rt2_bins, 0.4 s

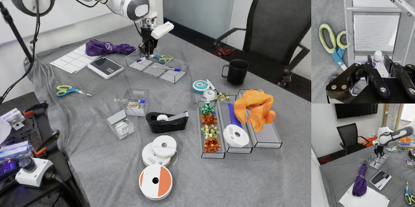R 756 95 73, -2 6 -100, -95 -30 0, 32. Camera 259 -741 612, 38 63 -67, 82 -57 -7

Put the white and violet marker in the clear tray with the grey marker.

0 128 128 143 128 129 128 143
